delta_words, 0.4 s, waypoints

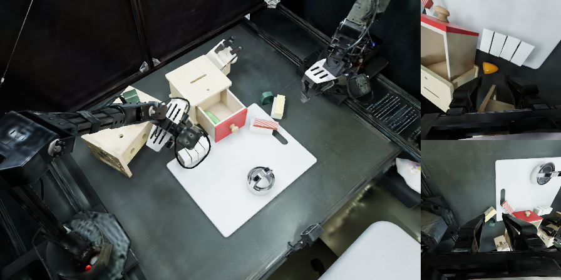R 283 688 550, -17 98 -13, -79 -21 -57, 39. L -90 786 494, 31 91 27, -51 40 -76, 50. Camera 833, 0 86 51, 100 0 0

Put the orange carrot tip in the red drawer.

R open 1 L right 11 down 25 away 6 tipaway 0 open 1
